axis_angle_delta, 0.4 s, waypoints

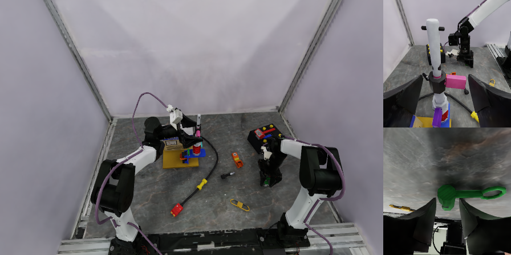R 242 -314 17, -14 15 -98, -17 -98 -13, 42. L 379 22 288, 9 -99 12, -100 -9 0, 86. Camera -123 67 893, 65 -2 -76, -5 -100 -2

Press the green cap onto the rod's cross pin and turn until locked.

right position: 0.0 0.0 0.0; gripper: 4.3
left position: 0.0 -0.6 -0.4; rotation: 0.29 0.96 0.03 0.4; gripper: 8.6
